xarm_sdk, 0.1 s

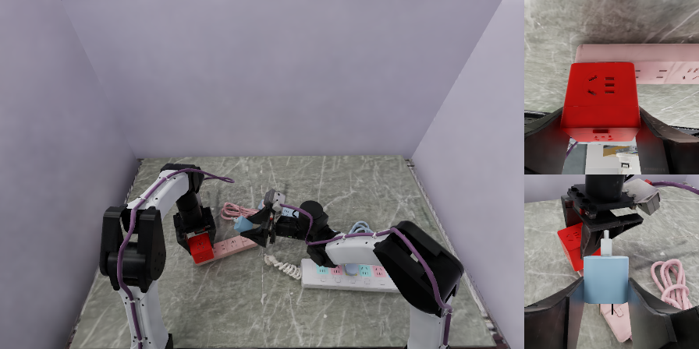R 327 106 144, 22 98 -3, 98 -22 -1, 42. L 304 246 74, -19 -7 -98, 34 -94 0, 60. Camera -74 60 823, 66 0 -75, 0 -100 0
right.set_servo_cartesian([326.9, 105.9, 144.1, -159.6, -88.3, 57.0])
right.set_gripper_position(400)
left.set_servo_cartesian([303.8, 245.8, 73.9, 179.9, 11.7, 19.8])
left.set_gripper_position(575)

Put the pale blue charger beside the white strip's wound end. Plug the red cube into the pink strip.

right.set_servo_cartesian([327.0, 105.9, 144.4, -160.3, -88.3, 57.7])
right.set_gripper_position(0)
left.set_servo_cartesian([304.1, 245.3, 64.9, 179.4, 10.3, 19.7])
left.set_gripper_position(180)
